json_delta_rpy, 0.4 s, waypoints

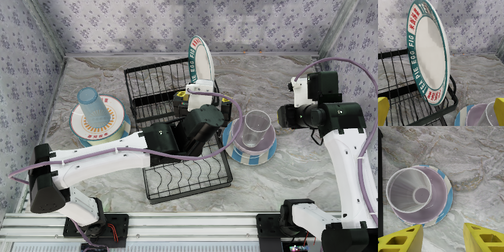R 257 -285 257, 55 7 -83, 13 -99 0, 35. L 265 -35 336, 94 -22 -27, -20 -98 8, 92. Camera -186 3 947, 51 1 -86, 0 -100 -1

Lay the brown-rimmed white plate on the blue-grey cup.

{"right": {"position": {"x": 0.0, "y": 0.0, "z": -0.1}, "rotation": {"roll": -0.1, "pitch": 0.1, "yaw": 0.1}, "grip": 0.38}, "left": {"position": {"x": -1.8, "y": -5.6, "z": 8.3}, "rotation": {"roll": -1.1, "pitch": -1.2, "yaw": 1.1}, "grip": 1.00}}
